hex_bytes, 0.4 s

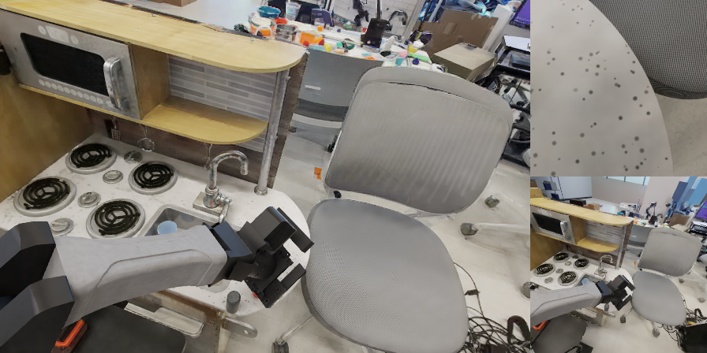R 81 597 300, 47 80 36, 62 0 -79, 74. Camera 636, 10 68 72, 99 -14 0

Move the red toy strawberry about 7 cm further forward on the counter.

7BC7FD86180080C800004
